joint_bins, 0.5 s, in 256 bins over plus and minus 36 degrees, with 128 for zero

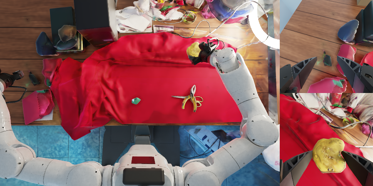R joints 2 -33 -23 -72 70 35 28, 564 -296 117, 40 31 -86, 64 -77 3, 77. L joints 14 -8 -8 -53 -74 56 -20, 427 690 167, 41 13 -90, 31 -95 0, 70. Camera 302 5 1123, 3 1 -100, 1 -100 -1

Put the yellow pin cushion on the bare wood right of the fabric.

148 199 92 136 188 131 75 107 128 128 128 128 128 128 128 200
